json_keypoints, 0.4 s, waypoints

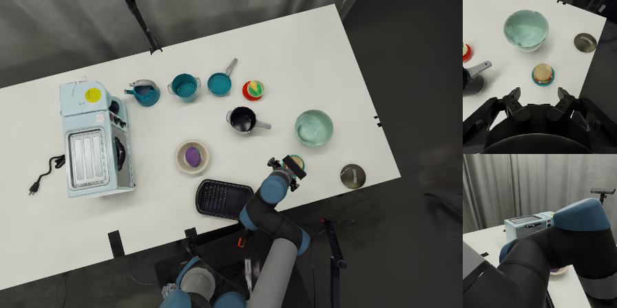R 380 -372 139, 15 -40 -90, -93 -37 1, 85. Camera 368 -140 1138, 15 -5 -99, -34 -94 0
{"arm": {"points": [361.6, -323.7, 246.9, 428.7, -352.3, 138.2, 331.4, -391.5, 139.0]}}

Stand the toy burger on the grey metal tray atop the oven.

{"arm": {"points": [375.9, -389.6, 151.6, 443.1, -422.9, 44.3, 344.4, -458.6, 44.9]}}
